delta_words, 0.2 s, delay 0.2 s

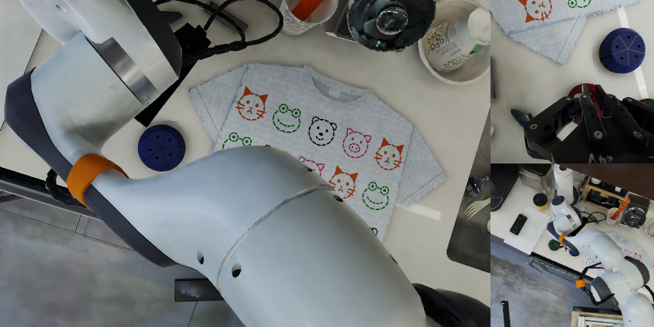R -34 784 123, 24 95 -19, -61 0 -80, 17. Camera 1010, 15 99 1, 99 -15 0

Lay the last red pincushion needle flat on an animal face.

R left 1 down 2 tipaway 0 close 17
